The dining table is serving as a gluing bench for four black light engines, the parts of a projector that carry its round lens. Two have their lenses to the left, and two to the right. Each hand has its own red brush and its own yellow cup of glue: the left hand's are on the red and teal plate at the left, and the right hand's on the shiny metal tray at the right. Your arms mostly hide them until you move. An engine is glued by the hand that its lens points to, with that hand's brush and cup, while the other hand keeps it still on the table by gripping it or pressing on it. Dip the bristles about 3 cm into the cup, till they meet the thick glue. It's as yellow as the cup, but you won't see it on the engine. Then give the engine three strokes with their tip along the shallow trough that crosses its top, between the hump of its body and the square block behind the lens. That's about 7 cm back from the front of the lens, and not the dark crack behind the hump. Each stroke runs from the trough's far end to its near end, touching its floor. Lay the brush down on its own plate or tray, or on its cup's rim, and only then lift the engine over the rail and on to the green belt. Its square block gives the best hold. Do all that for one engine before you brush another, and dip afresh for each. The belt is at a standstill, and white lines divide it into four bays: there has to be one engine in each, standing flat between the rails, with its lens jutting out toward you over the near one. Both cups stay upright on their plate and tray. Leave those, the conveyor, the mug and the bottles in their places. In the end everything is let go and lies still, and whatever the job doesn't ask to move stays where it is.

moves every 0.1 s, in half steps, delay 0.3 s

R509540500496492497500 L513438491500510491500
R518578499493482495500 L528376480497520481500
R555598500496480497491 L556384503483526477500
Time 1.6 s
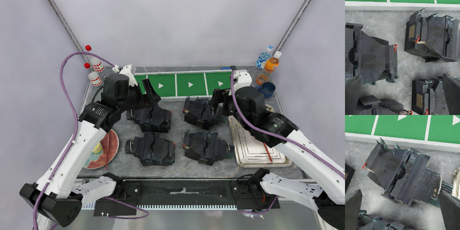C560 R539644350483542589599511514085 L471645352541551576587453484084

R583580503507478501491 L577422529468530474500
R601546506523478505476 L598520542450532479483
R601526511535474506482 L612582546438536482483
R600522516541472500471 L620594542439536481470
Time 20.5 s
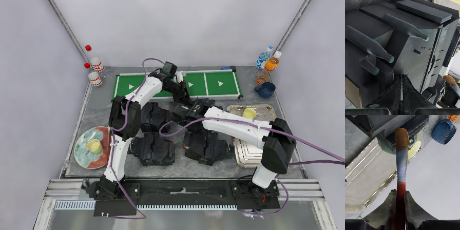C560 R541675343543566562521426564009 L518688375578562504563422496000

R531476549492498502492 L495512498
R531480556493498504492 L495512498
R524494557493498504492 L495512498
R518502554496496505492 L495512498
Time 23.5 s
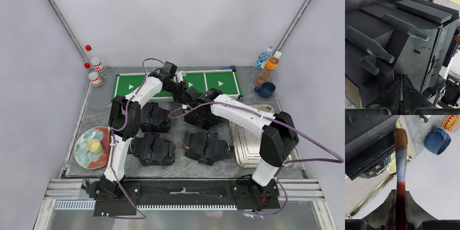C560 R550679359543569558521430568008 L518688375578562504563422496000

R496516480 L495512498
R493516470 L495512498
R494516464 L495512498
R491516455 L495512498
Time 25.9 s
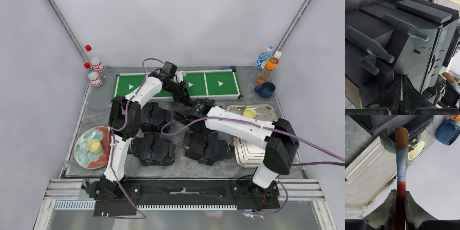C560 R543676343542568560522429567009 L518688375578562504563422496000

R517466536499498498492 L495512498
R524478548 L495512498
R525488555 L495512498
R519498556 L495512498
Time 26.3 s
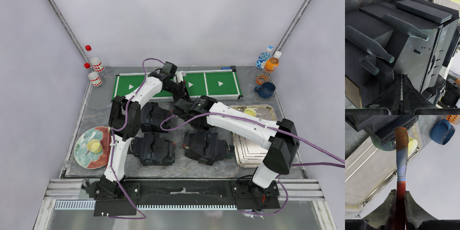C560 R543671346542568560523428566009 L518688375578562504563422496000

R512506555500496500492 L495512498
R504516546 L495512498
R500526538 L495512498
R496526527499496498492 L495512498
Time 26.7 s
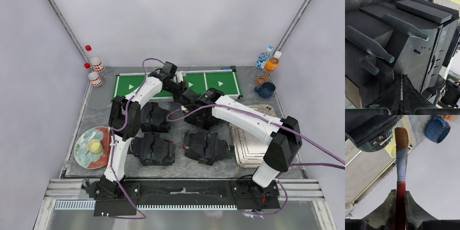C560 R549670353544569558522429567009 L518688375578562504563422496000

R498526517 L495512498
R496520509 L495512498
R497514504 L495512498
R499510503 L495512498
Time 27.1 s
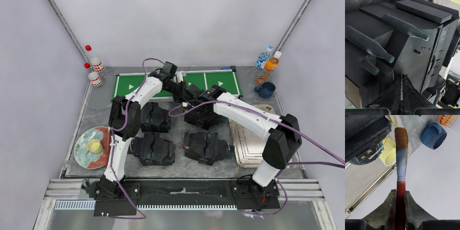C560 R550673358543568559521429567009 L518688375578562504563422496000

R500510500 L495512498
R500510500 L495512498
R500510500 L495512498
R500508500 L495512498
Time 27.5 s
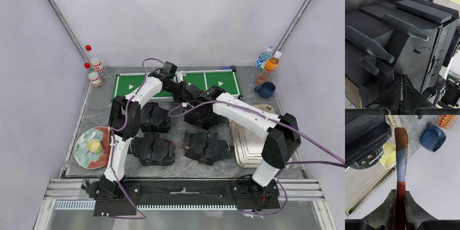C560 R549673358542568559521429567009 L518688375578562504563422496000

R500506500 L495512498
L495512498
L495512498
L495512498
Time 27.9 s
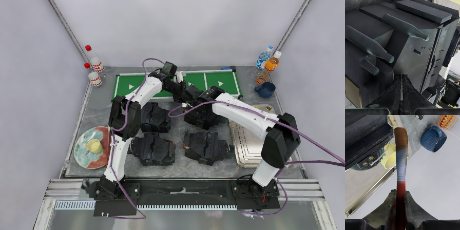C560 R549674358543569559520429568009 L518688375578562504563422496000

L495512498
L495512498
R501510502 L495512498
R503522505 L495512498
R503526505 L495512498
R501524506 L495512498
R498518505 L495512498
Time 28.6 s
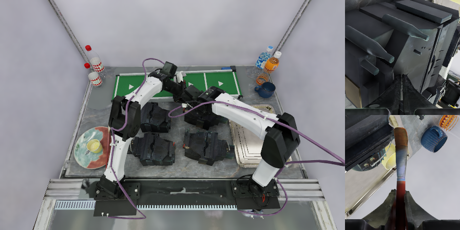C560 R550676358543569559520429568009 L518688375578562504563422496000

R497516504 L495512498
R497516499 L495512498
R497516495500500500492 L495512498
R493514488 L495512498
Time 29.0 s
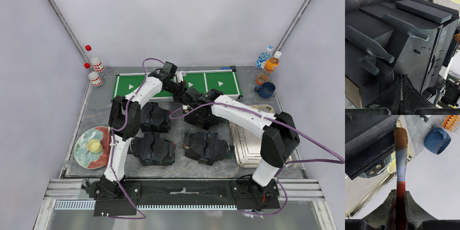C560 R550679359544569558520430568008 L518688375578562504563422496000

R492516481 L495512498
R491516471 L495512498
R492514464 L495512498
R490514456495502503492 L495512498
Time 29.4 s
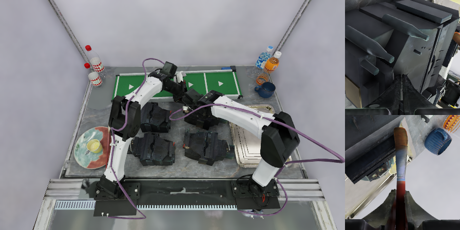C560 R550680359544568559519429567008 L518688375578562504563422496000

R490512448491502505492 L495512498
R486510441489500506492 L495512498
R484510433489500506492 L495512498
R482508430488498507492 L495512498
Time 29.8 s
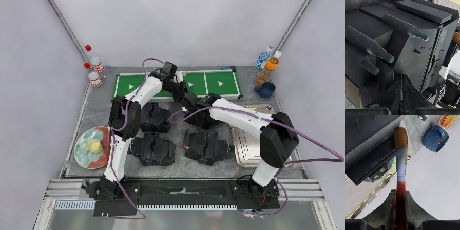C560 R550681358546564561519425564008 L518688375578562504563422496000

R481508428488498507492 L495512498
R482508430487500509492 L495512498
R483508432487500509492 L495512498
R485506435488500511492 L495512498
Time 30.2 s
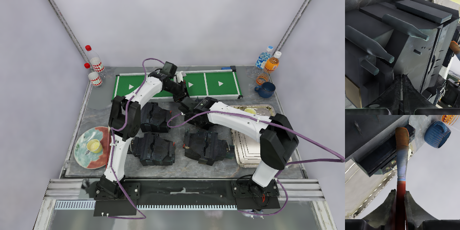C560 R548681353547563562518425563009 L518688375578562504563422496000

R484508438490500510492 L495512498
R486508444490500510492 L495512498
R487506450490500510492 L495512498
R489506458489500508492 L495512498
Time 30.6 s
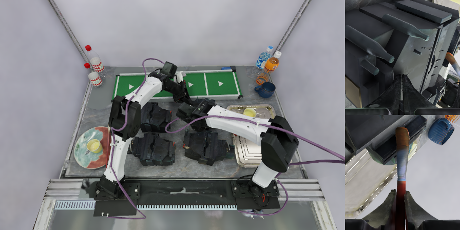C560 R547681348547563562518425563009 L518688375578562504563422496000

R489506463487498509492 L495512498
R490506465489498508492 L495512498
R491506466489498508492 L495512498
R491506466489498508492 L495512498
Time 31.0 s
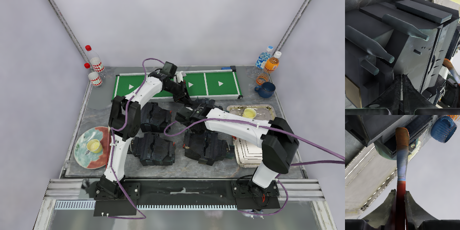C560 R546681345547563562518425563009 L518688375578562504563422496000

R491506466489498508492 L495512498
R491506471489498508492 L495512498
R494506481490500507492 L495512498
R496508488494500506492 L495512498
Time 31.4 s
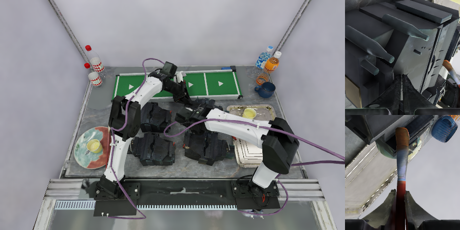C560 R546681344546564562519425564009 L518688375578562504562422496000

R497508495 L495512498
R498508496 L495512498
R496508497 L495512498
R496508497 L495512498
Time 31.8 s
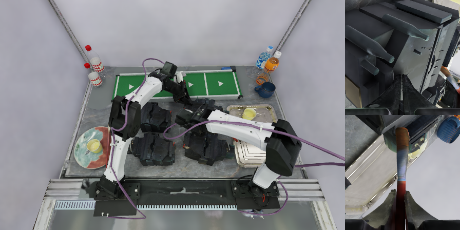C560 R545681342544567560520427566009 L518688375578562504562422496000

R496508497 L495512498
R497508499 L495512498
R499508498 L495512498
R499508498 L495512498
R499506498 L495512498
R499506498 L495512498
R499506498 L495512498
R501506497 L495512498
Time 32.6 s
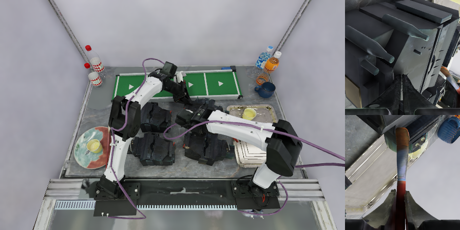C560 R545681341544567560520427566009 L518688375578562504562422496000

R499506498 L495512498
R499506498 L495512498
R499506498 L495512498
R499506498 L495512498
R494484501 L495512498
R490464503499500503492 L495512498
R488444504 L496512500
R488426507 L497510499
R496414522513500495492 L497506499497500504500
R504406537523500492492 L497502499499500503500
R519400544526504502492 L502484504502500499500
R535392547530506513492 L505464509505500497500
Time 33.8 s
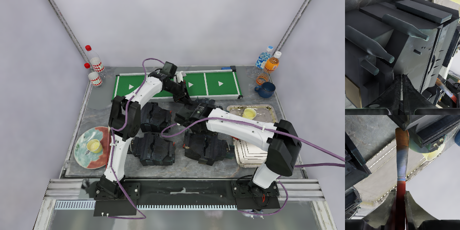C560 R542680337538578550526439575009 L518688375578562504562422496000

R572410552539512543492 L502442508
R607426555551518568492 L501422506504500500500
R631460561564522593492 L490418503504496507500
R626488568571524602492 L483414502504492512500
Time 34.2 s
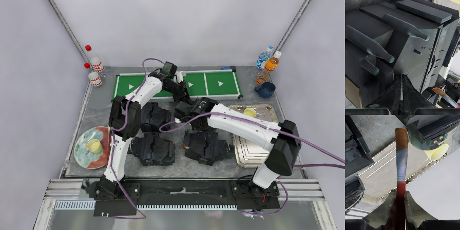C560 R544676336527585545536448577009 L518688375577564503564423497000

R608506589581522604492 L461394491510488519500
R599506608588524603492 L443374483518482524500
R610476618596526589492 L412358468530478529514
R625444621601528577492 L385340456542476532510
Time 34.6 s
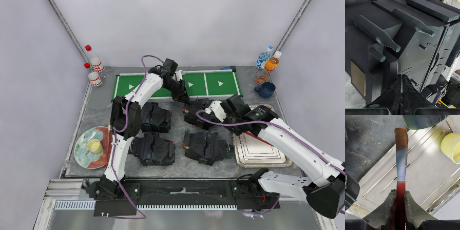C560 R563682335495584554569464563009 L514687375568573504573432502000

R633442610591532558492 L359352445552476529526
R639458593576532543492 L347374449559476525515
R612480569553528526492 L343410453561478524513
R591496555537524514492 L350432470563478523500
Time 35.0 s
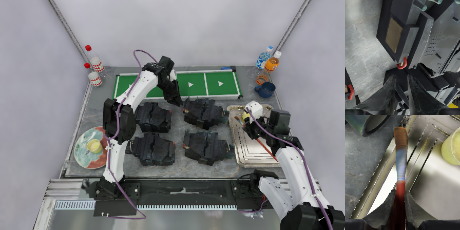C560 R580690344473555579593493537009 L498679367547587515587451506014

R569496544526522497492 L358438481564480522500
R564490543525522487492 L360436485564482522500
R564486538517524482492 L362432489567482523500
R566486533512528480492 L359432488567484523500
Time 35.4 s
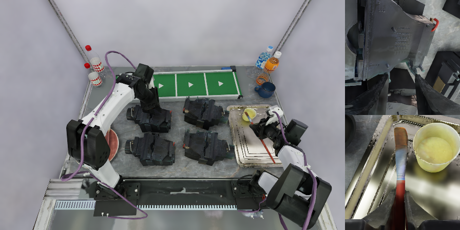C560 R586696348466538586594511532009 L470677353525591532595470509027

R569480531511528478492 L362438489567484523500
R568478529509530479492 L362442489567486523500
R566482526507530480492 L370454491567488523500
R566484526506530481492 L376464494569490522500
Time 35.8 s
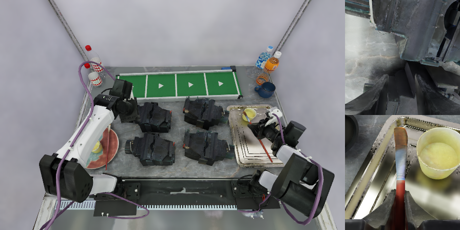C560 R586697349464534587593511534009 L445678344505587549598486515027

R566486526506530481492 L394472503565494519500
R566484526504530482492 L409472513561498517500
R563488523504528482492 L437468530554504512500
R557492521500526484492 L457466537549508507500
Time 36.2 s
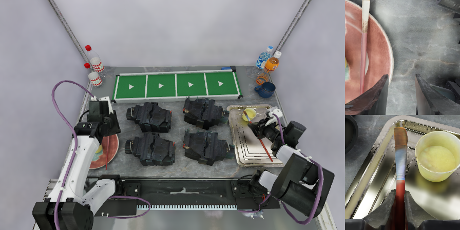C560 R587696350464533587593509535009 L421684334486578561597497525027

R551494518500524487492 L483454548546514505500
R543496516498520488492 L496442552542514502500
R534496513499516489492 L507430555542516502500
R525498509498512492492 L509426554541514500500
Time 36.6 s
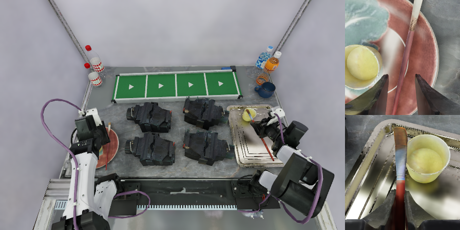C560 R590695351470532590595506530009 L410691330478574564595501531027

R515502503498508496492 L511430549538512500500
R507504501 L511432546537510501500
R502504499 L513432545536510499500
L513432545536510499500
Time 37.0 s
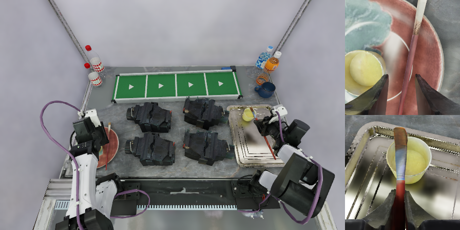C560 R594695353477533592597502524009 L410691331480572567596501528027

L511436542534508500500
L508448536527506499500
L504462528518504499500
L502474520511502499500
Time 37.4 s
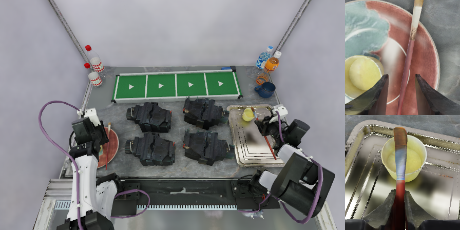C560 R595695353478534592597502522009 L410687333481567572597499526027

L501482511506500499500
L499488507
hold
hold
